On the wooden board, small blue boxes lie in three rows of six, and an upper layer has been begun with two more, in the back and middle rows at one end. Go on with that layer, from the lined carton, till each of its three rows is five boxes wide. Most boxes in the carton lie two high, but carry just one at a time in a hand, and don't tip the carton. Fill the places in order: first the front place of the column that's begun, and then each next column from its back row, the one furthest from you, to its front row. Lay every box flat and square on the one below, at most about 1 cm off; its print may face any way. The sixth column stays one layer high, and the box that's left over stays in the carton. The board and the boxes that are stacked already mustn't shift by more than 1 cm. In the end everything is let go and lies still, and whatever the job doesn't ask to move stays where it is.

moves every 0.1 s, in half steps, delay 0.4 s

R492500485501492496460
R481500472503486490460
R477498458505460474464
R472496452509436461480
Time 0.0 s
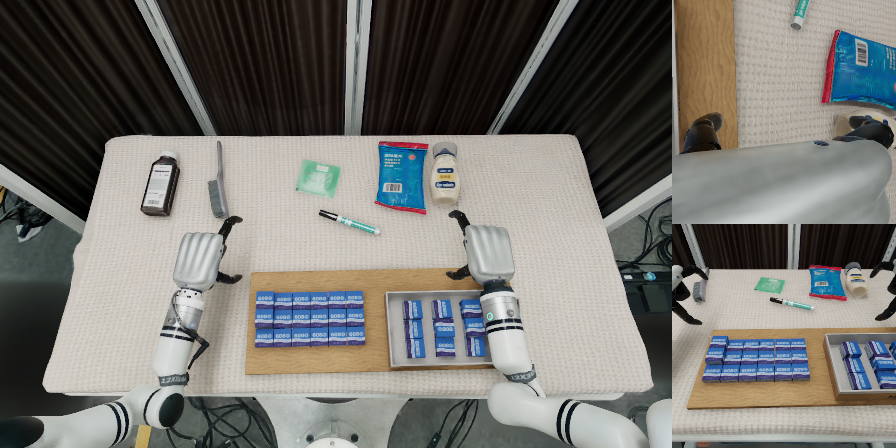C566 R558694324458582540501456590095e598628235 L451696324557572540506448585105e404636237

R484496460514428452492
R485496466514428452500
R484496468514428452500
R483494470514426452500
R484496468514426452500
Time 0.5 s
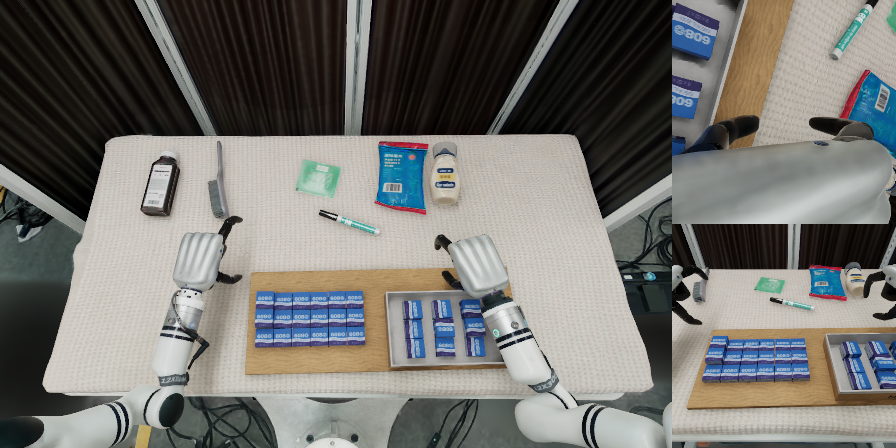C566 R552694314464589529456457579044e600621238 L451696324557572540506448585105e404636237

R482496468514426452500
R475496457513430456500
R467494449512432458500
R471494450507458475500
R476496460503486490500
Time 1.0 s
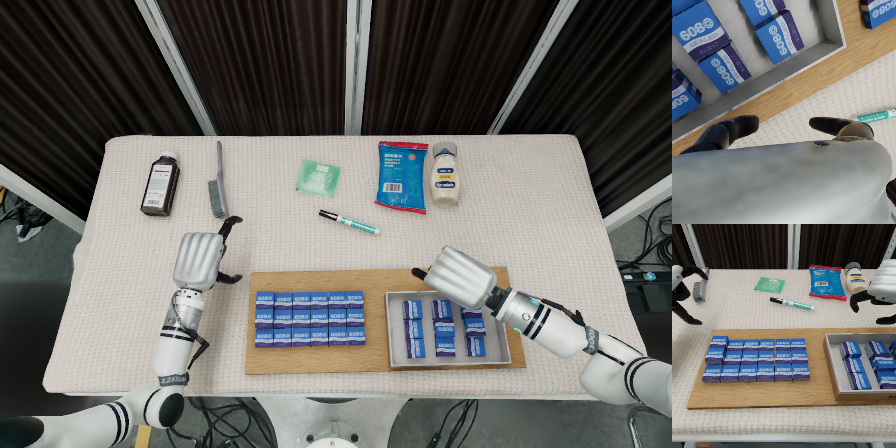C566 R547694305488597523405482527044e597607248 L451696324557572540506448585105e404636237

R492502477
R497498495
R503498503
hold
hold
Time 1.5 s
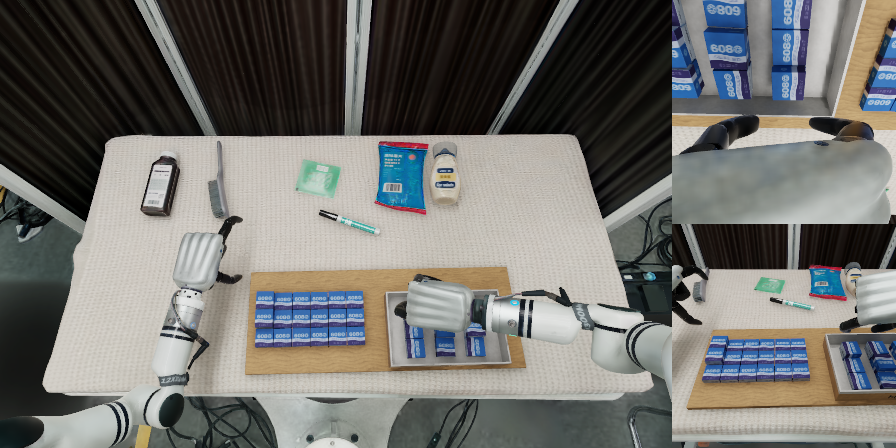C566 R540693294499597526400500495044e591597254 L451696324557572540506448585105e404636237

hold
R498518499
R498536501
R495552496
R494558492
R494550492
R495542495
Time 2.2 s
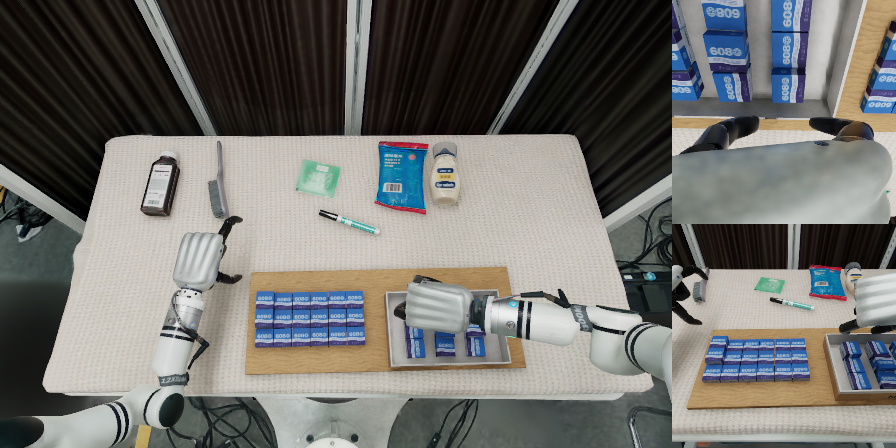C566 R540698295500596527400501496044e591601254 L451696324557572540506448585105e404636237

R495526496
R496516493
R497506495498498501468
R499504498498498499468
R499486498500500500484
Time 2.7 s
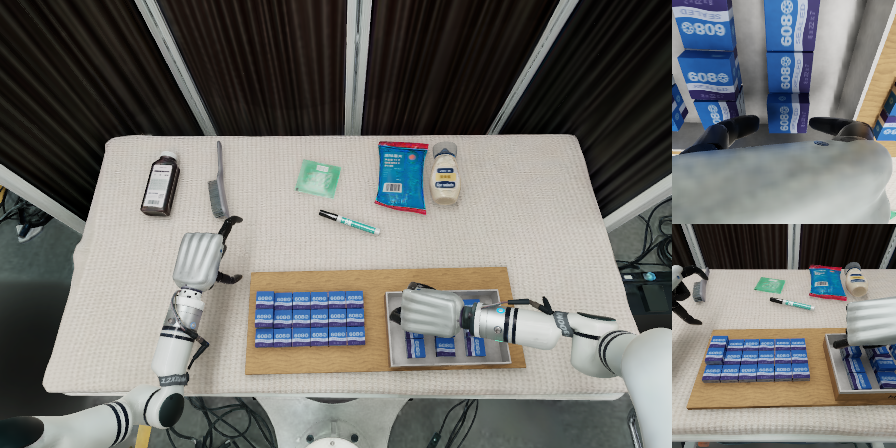C566 R540707294499596527400500496044e589609254 L451696324557572540506448585105e404636237

R499470498500500500484
R477454500502500501484
R451450496
R409466484
R385484480
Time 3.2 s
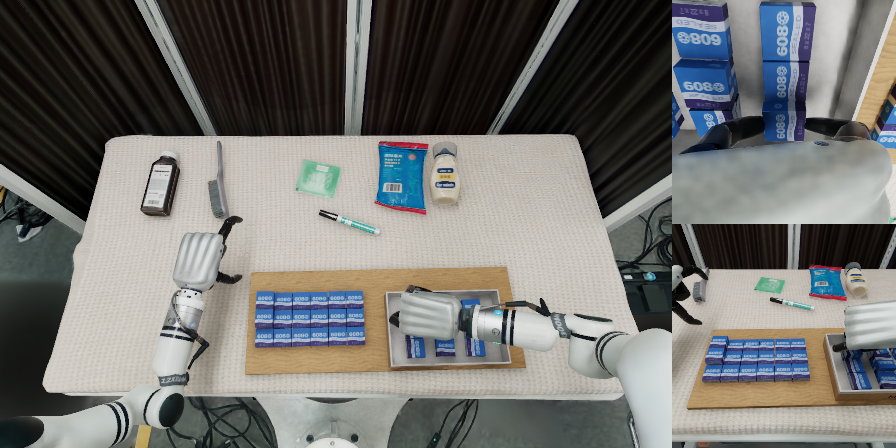C566 R538704293499597526400500496032e588607255 L451696324557572540506448585105e404636237

R367496470496502499490
R365502470
R362504467496502501490
R362504465
R362506461494502500490
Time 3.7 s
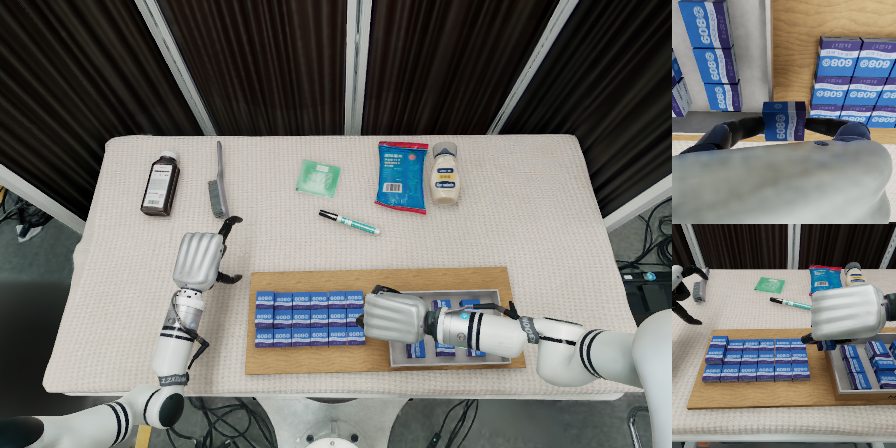C566 R516698290499596528400500496032e584601258 L451696324557572540506448585105e404636237

R362506461493504502490
R372512461491502502490
R386516463491500502490
R424522476
R454528485
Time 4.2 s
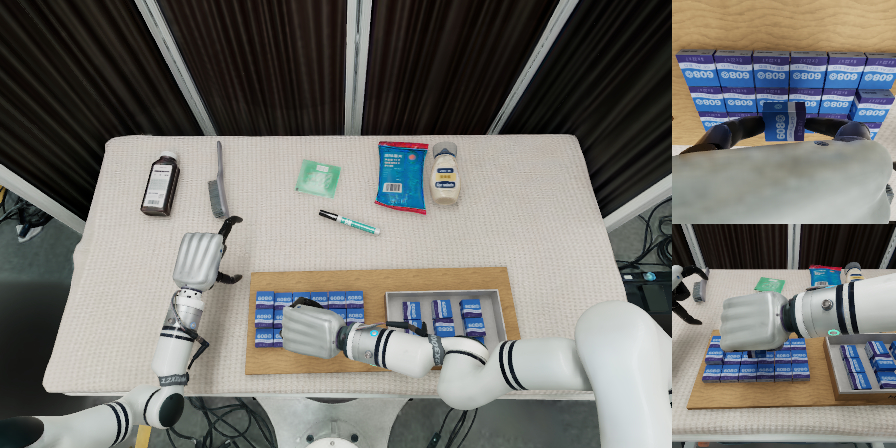C566 R481697285500596529400501498032e571609262 L451696324557572540506448585105e404636237

R481518495
R491506493
hold
hold
hold
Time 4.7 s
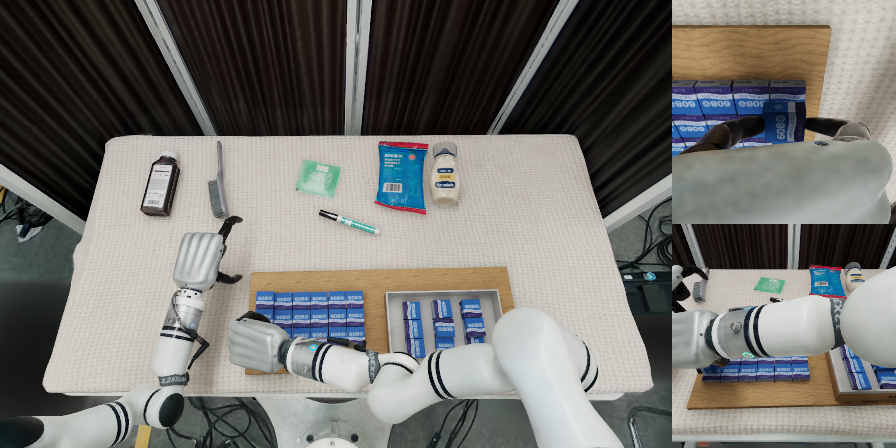C566 R464702280499597525400500498032e556616263 L451696324557572540506448585105e404636237

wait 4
R499512502502502501504
R501526504
R500530500
R500524500
R500518500
R501512502
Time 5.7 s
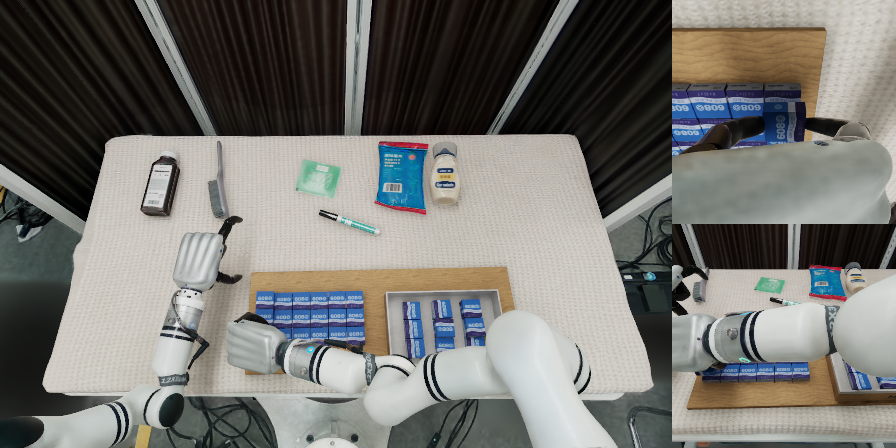C566 R463705280499596526400499499032e555618262 L451696324557572540506448585105e404636237

R500506500499498498519
R501502498499500498519
R500500500500500500509
R500500500500500500505
hold
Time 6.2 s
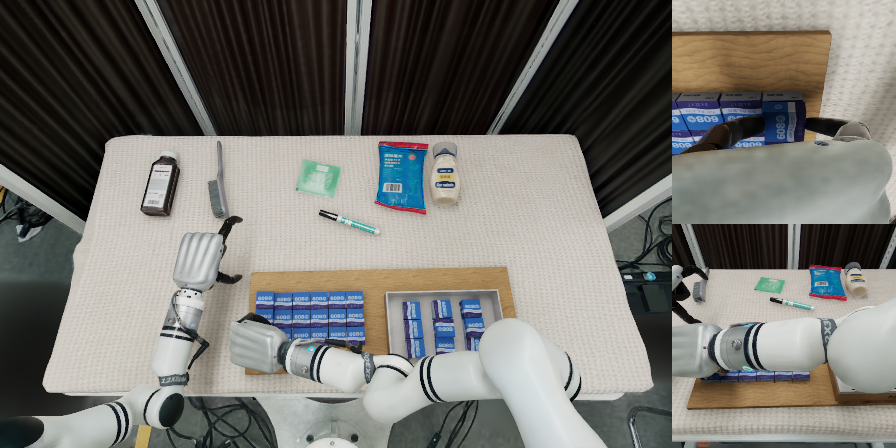C566 R464709281500597526400500499035e555621261 L451696324557572540506448585105e404636237

hold
hold
R500490500
R500482500
R515466500
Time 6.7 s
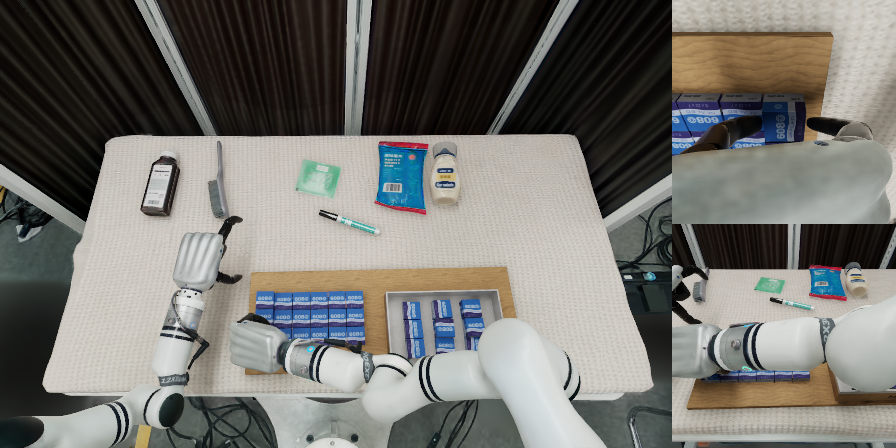C566 R463709281500597526400500499039e555621261 L451696324557572540506448585105e404636237

R527454499504500501500
R571462499512500501500
R609474496516502501500
R637486495515502498500
R639484502515500500500
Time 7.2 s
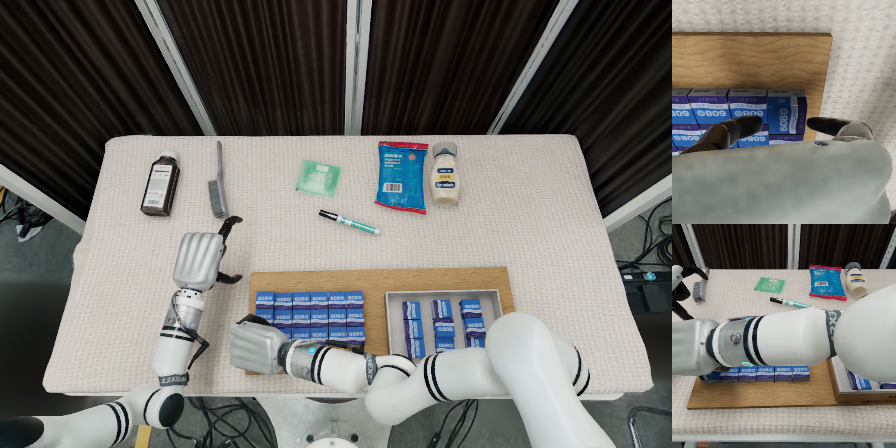C566 R466702280500596527400500497039e560617261 L451696324557572540506448585105e404636237

R646486513513498499500
R645484516511498499500
R646484529507498498500
R646484535501498498500
R648482549499496498500
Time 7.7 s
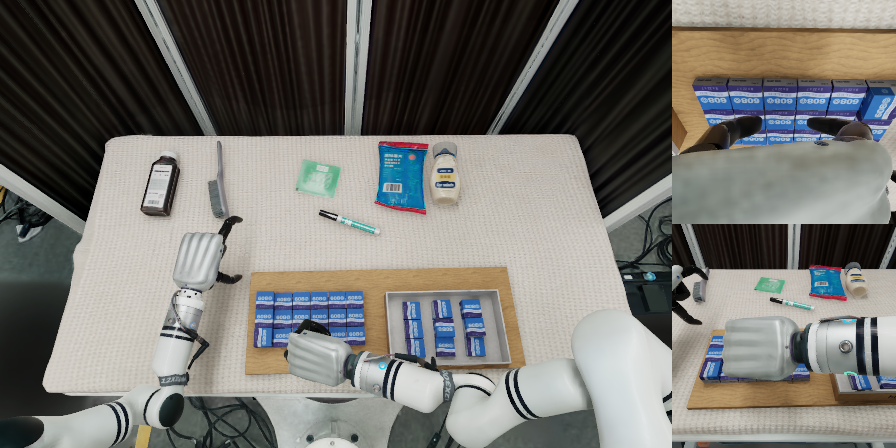C566 R497698278499593537400500497039e580609259 L451696324557572540506448585105e404636237

R645482552492496498500
R632484554492496498500
R619484550492496500500
R584490534492498500500
R554496522496498499500
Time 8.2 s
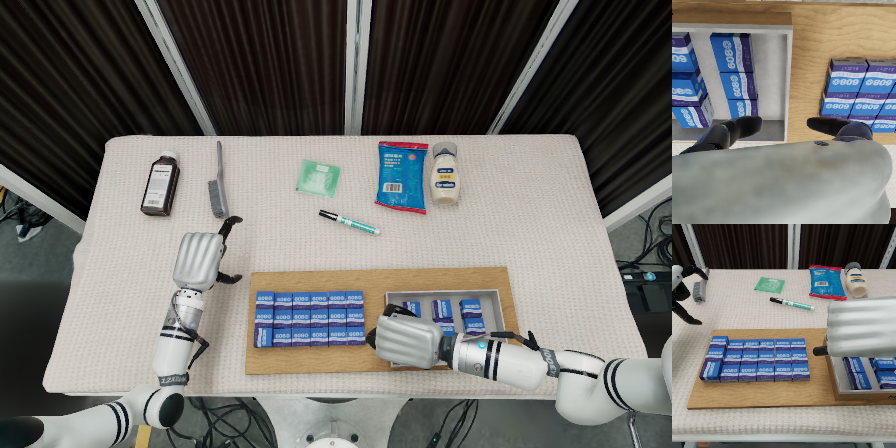C566 R534695286499595532400500496039e592599253 L451696324557572540506448585105e404636237

R521500506
R508502500
R499502496
hold
hold
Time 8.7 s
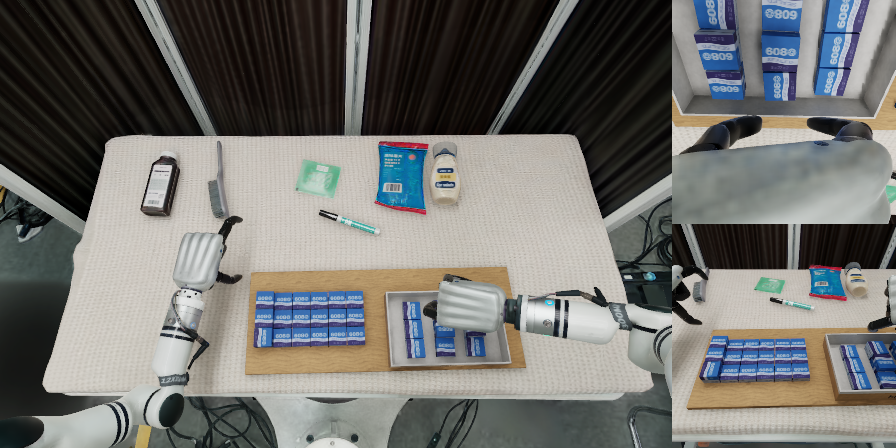C566 R554693295499596527400500495039e594600252 L451696324557572540506448585105e404636237

R499520498
R501536498
R497552495
R497558495
R495550495
R495540496
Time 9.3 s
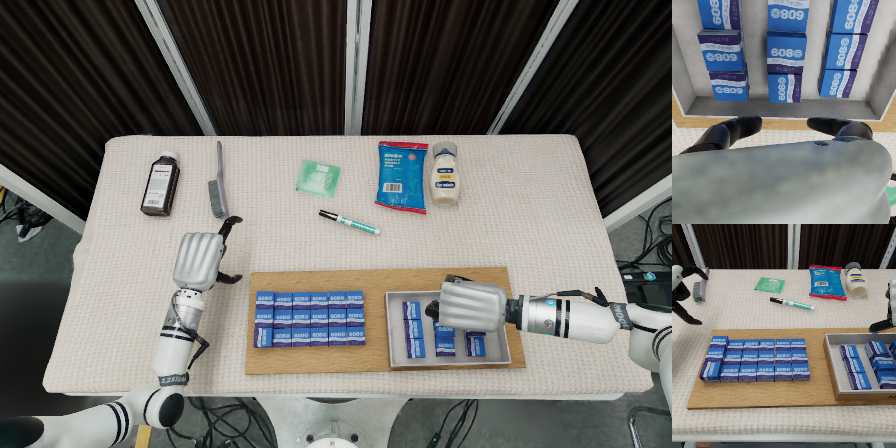C566 R555698295499596527400500495039e593605251 L451696324557572540506448585105e404636237

R496524499
R497516497
R498506499498500499468
R499502498498500499468
R500484500500500500482
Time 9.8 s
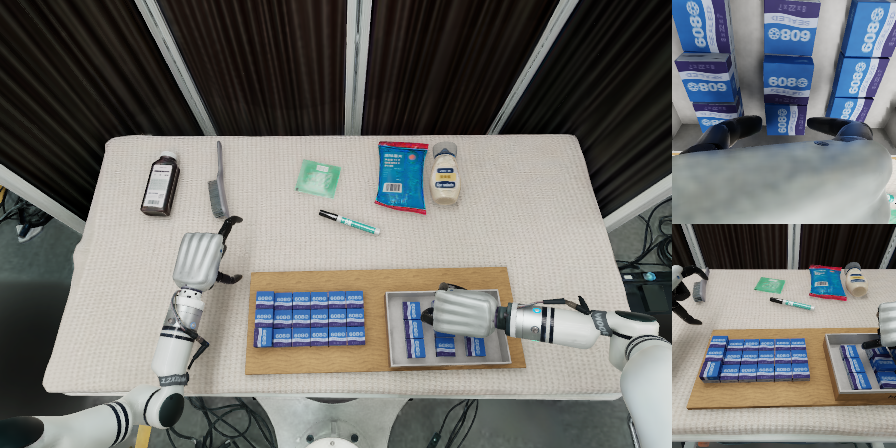C566 R554707294499596526400500495039e592615250 L451696324557572540506448585105e404636237

R501468502500500500483
R477454508502500501483
R454450510
R409464512501502504490
R384482515500504506490
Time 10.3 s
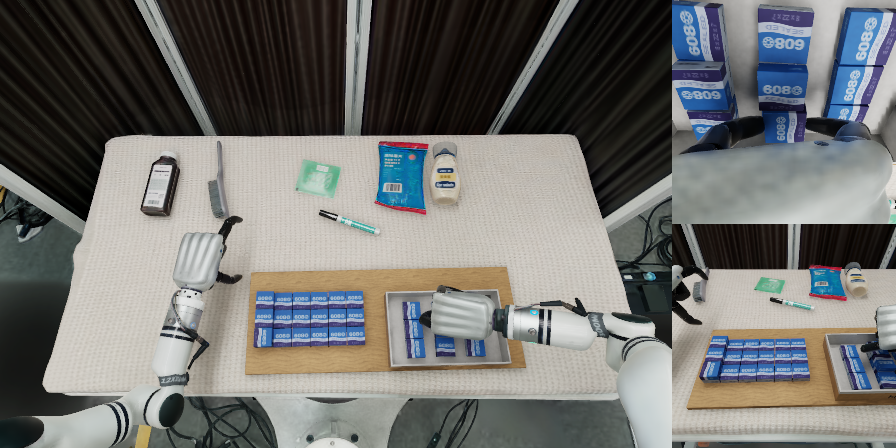C566 R553705293498597525400499495032e591613251 L451696324557572540506448585105e404636237

R366494510497502510490
R362500509499502512490
R360502508499504512490
R360504504497504512490
R359502506497502510490
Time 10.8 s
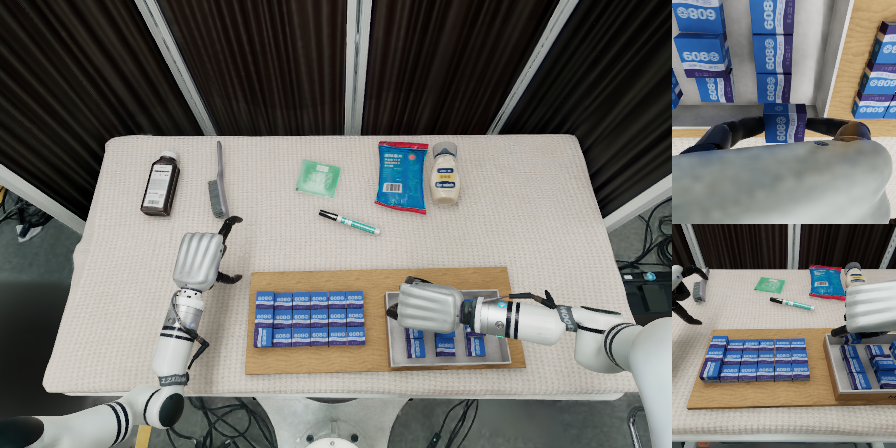C566 R526698296493596526400494496032e585605257 L451696324557572540506448585105e404636237

R358502503498502508490
R370506504
R385512503497500503490
R423520501
R452524499
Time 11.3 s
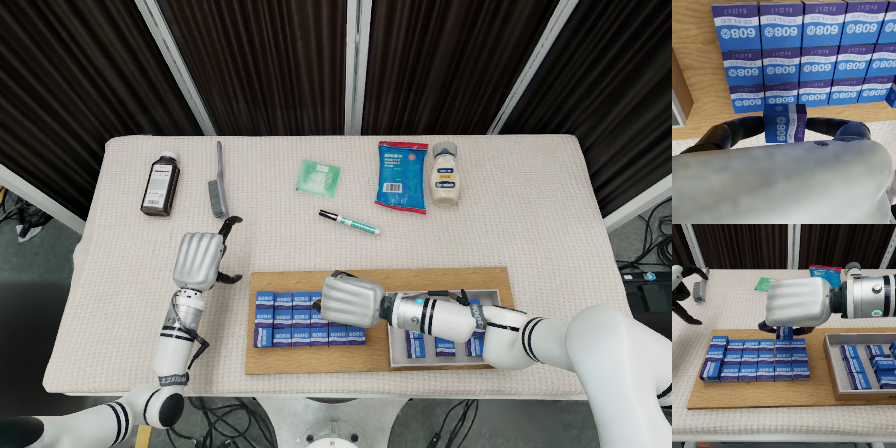C566 R491698299486595526401485499032e571611261 L451696324557572540506448585105e404636237

R482518499
R492504498
hold
hold
hold
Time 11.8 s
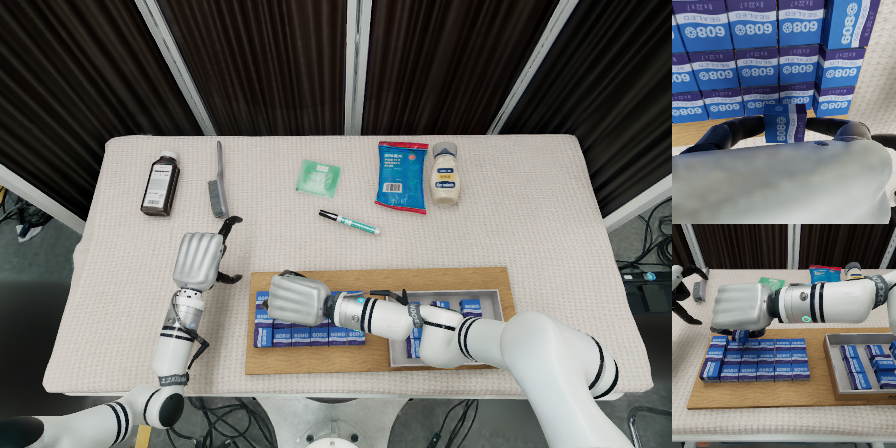C566 R477702299485596525401484498032e561616262 L451696324557572540506448585105e404636237

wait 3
R499512502502500501504
R499526502
R499532496
R497526495
R499516498
R499512496
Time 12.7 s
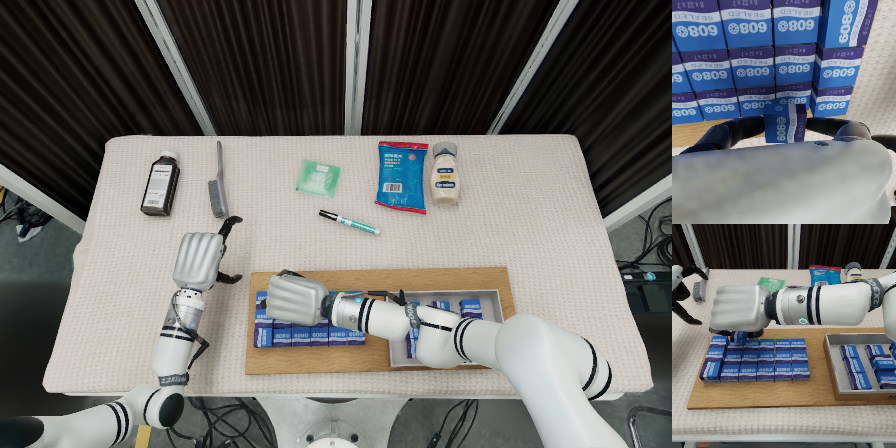C566 R477705300485595526401484499032e559619261 L451696324557572540506448585105e404636237

R499506496500500500518
R499502496498500499518
R501502498498500499508
hold
hold
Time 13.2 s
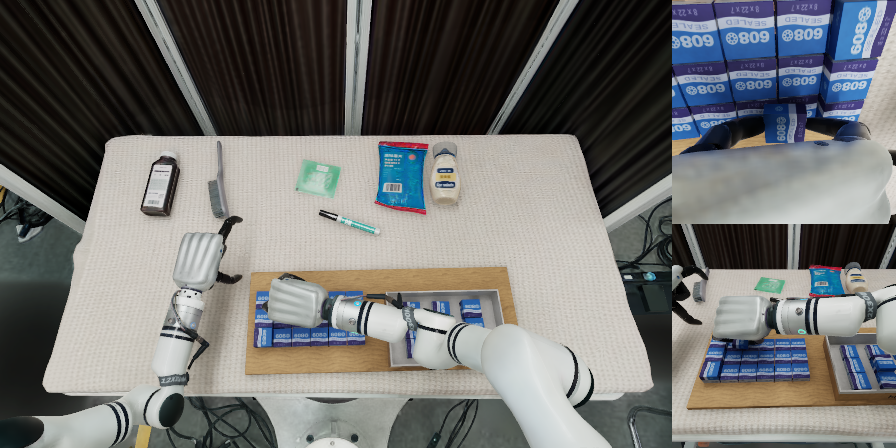C566 R476708299485595526401484499033e558622260 L451696324557572540506448585105e404636237

hold
R495498503500500508500
R490496506500500515500
R483496501500498515500
R478498498501498513500
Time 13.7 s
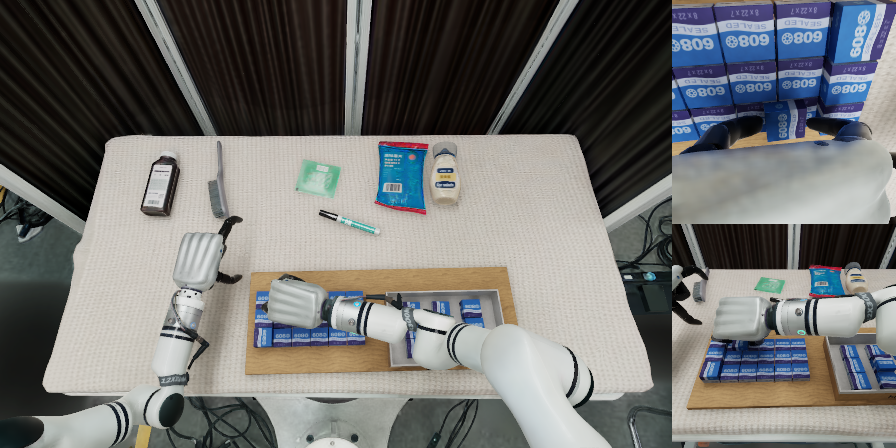C566 R477708299485595526401484499038e557624259 L451696324557572540506448585105e404636237

R480500496502498509500
R483502493
R493492496
R501480498
R518468501
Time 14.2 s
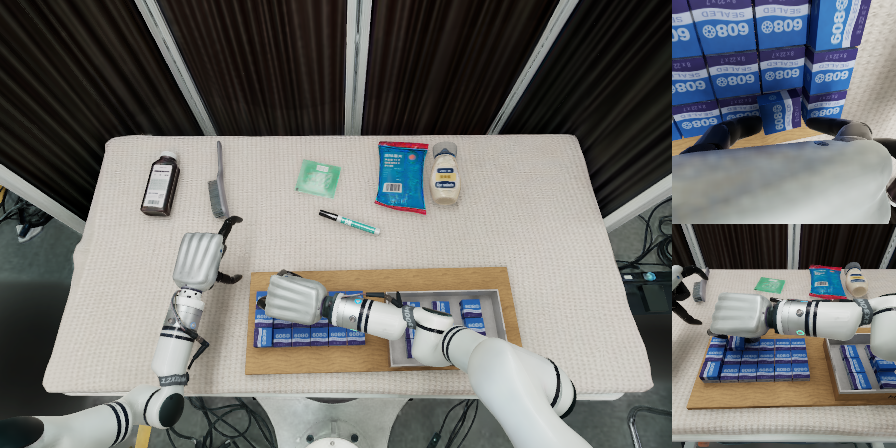C566 R473707301474593526404474499038e555628257 L451696324557572540506448585105e404636237

R529462500
R568470496499502496507
R600480491500504492507
R624486488499504487505
R630484483500502485500
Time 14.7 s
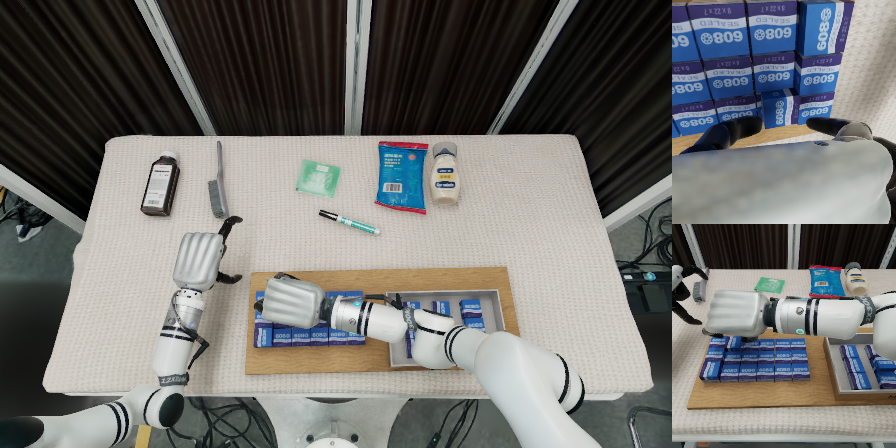C566 R474702299473593526404473497038e560623259 L451696324557572540506448585105e404636237

R636484483502502480500
R636484483500502479500
R636484483502504480500
R634484482501504482500
R633484480500502485500
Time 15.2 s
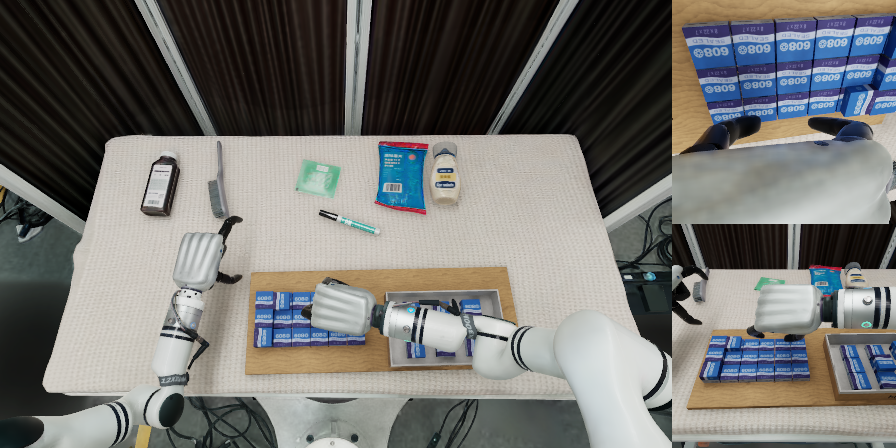C566 R506698293487596525401487499041e579608259 L451696324557572540506448585105e404636237

R634482482501500490500
R620486480
R606488485
R575492486
R550494491
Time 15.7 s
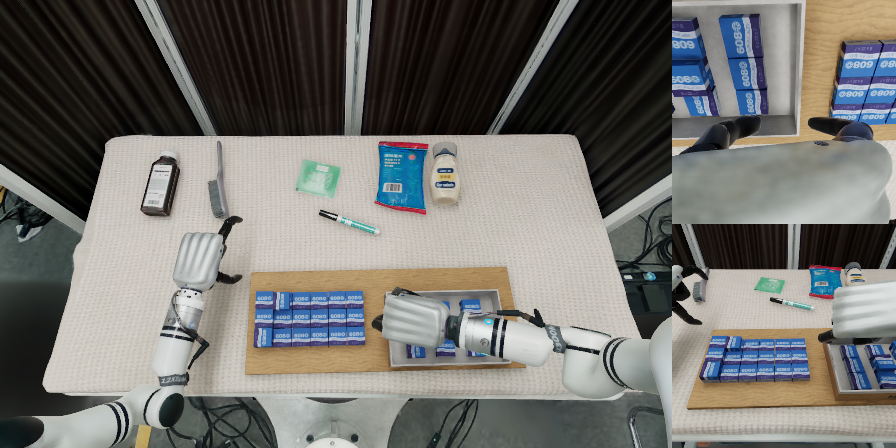C566 R537695288499597525400499500041e590596255 L451696324557572540506448585105e404636237

R522496496
R509498498
hold
hold
hold
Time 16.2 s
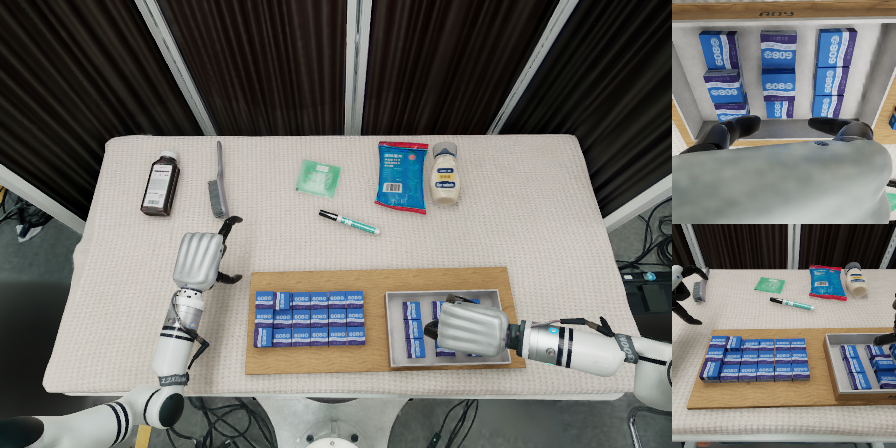C566 R554693285500597526400500500041e597596250 L451696324557572540506448585105e404636237

R501518498
R501536498
R499552496
R497558495
R495550495
R494540498
R496524501
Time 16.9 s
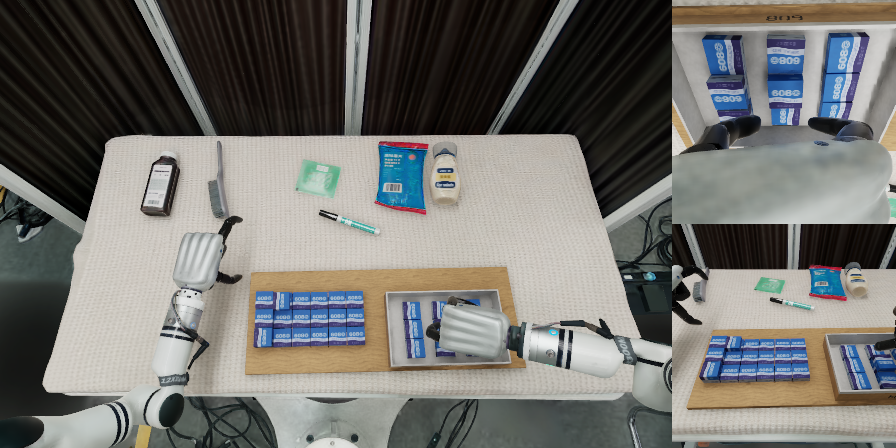C566 R555700285501597526400501500041e597602249 L451696324557572540506448585105e404636237

R496514499
R496504499502502501466
R498502501502502501466
R500486500500502500482
R501470502500500500482
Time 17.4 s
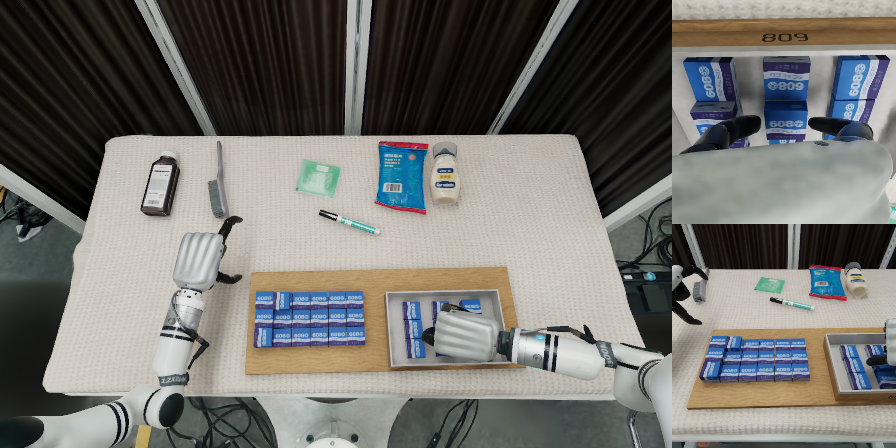C566 R554708284500597526400500500041e596609248 L451696324557572540506448585105e404636237

R476454506500500500483
R450450507
R408464509500500506490
R384484513500500508490
R365498505497498510490
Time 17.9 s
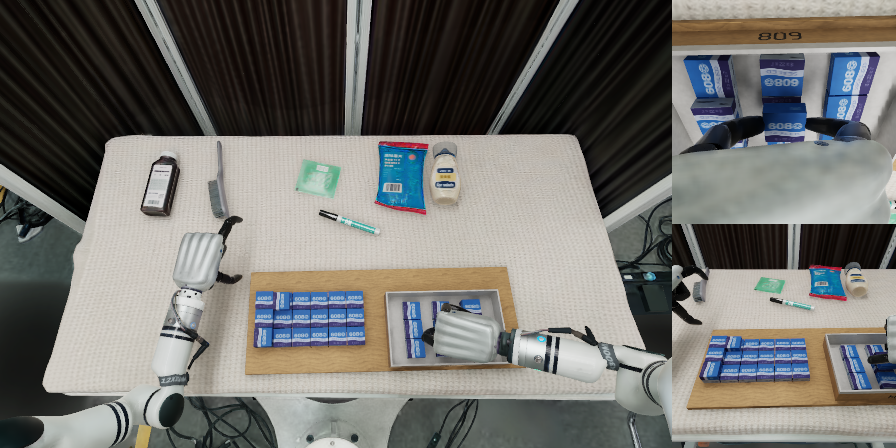C566 R552703284500597526400500500033e595606250 L451696324557572540506448585105e404636237

R360502504499498512490
R360504504499498512490
R358504501497498512490
R358502501497498512490
R358504501497500510490
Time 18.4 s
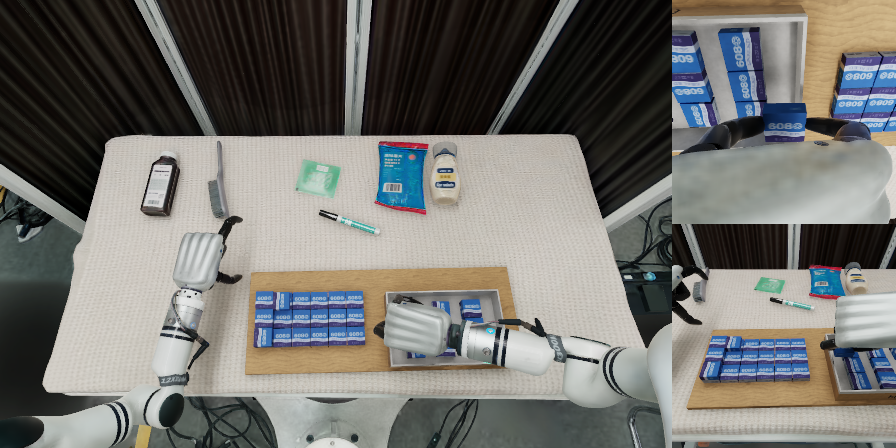C566 R523698287493596527400493499033e588602256 L451696324557572540506448585105e404636237

R373508501
R384512498
R421520498
R451526496
R480520496
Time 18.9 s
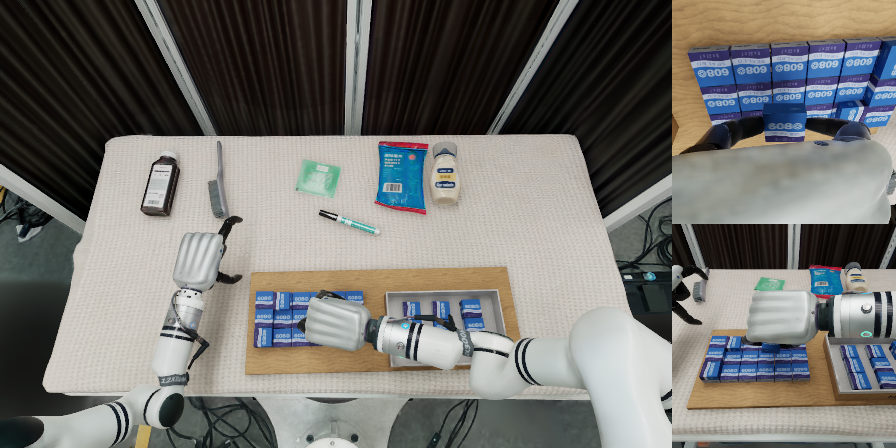C566 R488698289485595527401485499033e574611261 L451696324557572540506448585105e404636237

R490506497
hold
hold
hold
hold
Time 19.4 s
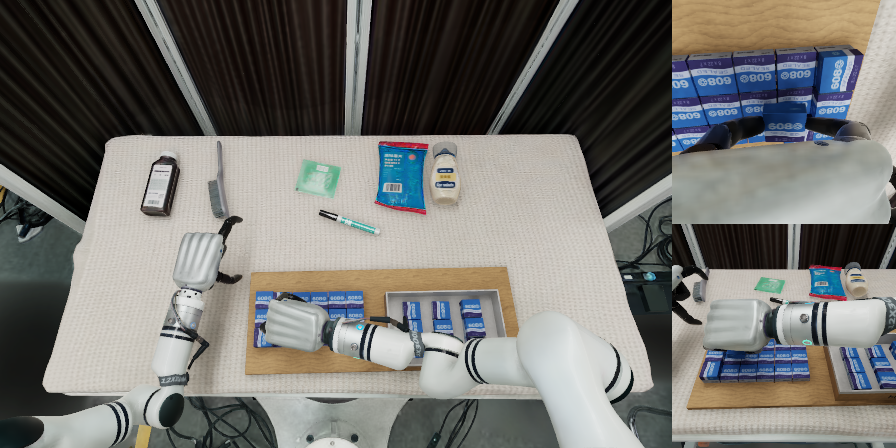C566 R477702289485595526401485499033e565617261 L451696324557572540506448585105e404636237

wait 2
R500512500
R499524498
R499528496
R499526498
R501516502
R501510502
R499504502501498502517
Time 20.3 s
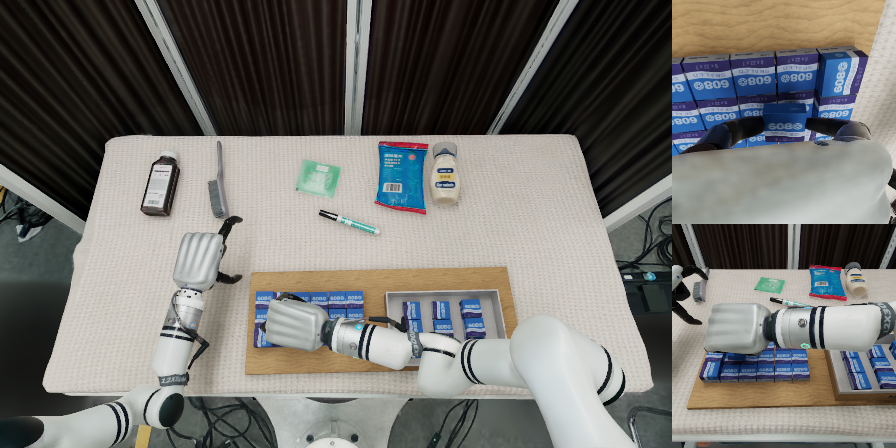C566 R477706289485596526401485499032e563619261 L451696324557572540506448585105e404636237

R500502500502498501517
R501502498500500500513
R501500498500500500505
hold
hold
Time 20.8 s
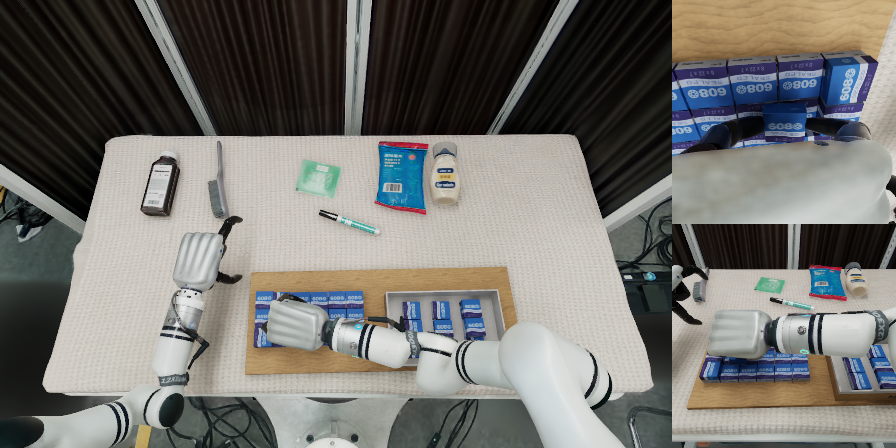C566 R477708290484595526401484498037e562622260 L451696324557572540506448585105e404636237

hold
R497498503500500508500
R492496506499500516500
R487496502500500515500
R480496498501498511500
R480498496500498508500
R485500496
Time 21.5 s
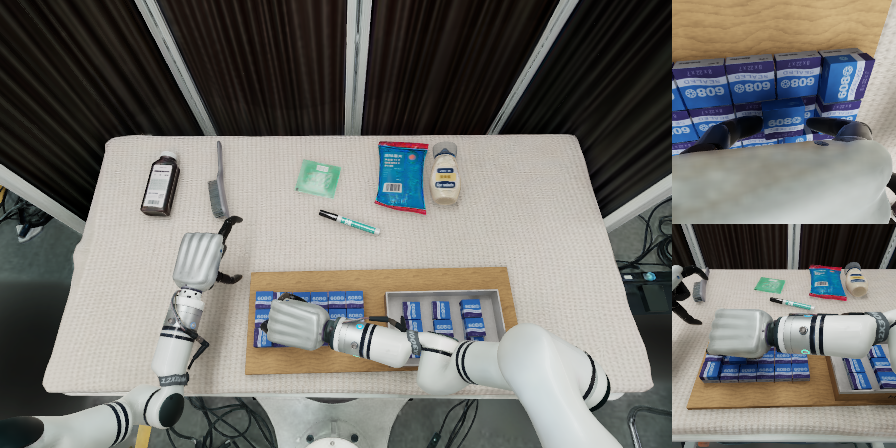C566 R476707291479594526402479499038e562624259 L451696324557572540506448585105e404636237

R493492496
R501480498
R522468504
R540462507
R584472511504504495507
